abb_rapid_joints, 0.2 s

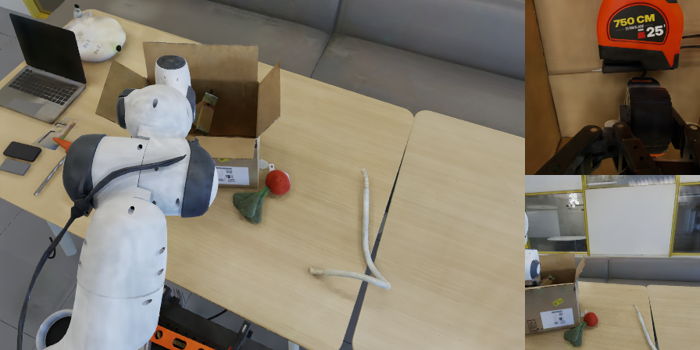R joints 10 49 19 -90 -10 136 -78, 616 328 84, -5 10 -99, -95 -32 2, 35. Camera 85 -210 1043, 48 23 -85, 42 -91 0
MoveAbsJ [9.8,48.5,19.5,-89.8,-10.5,135.7,-78.2], vmax, fine, tool0;
g_MoveTo 35.1;

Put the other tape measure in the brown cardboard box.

MoveAbsJ [10.3,50.1,18.9,-89.1,-10.9,136.8,-77.9], vmax, fine, tool0;
g_MoveTo 0.0;
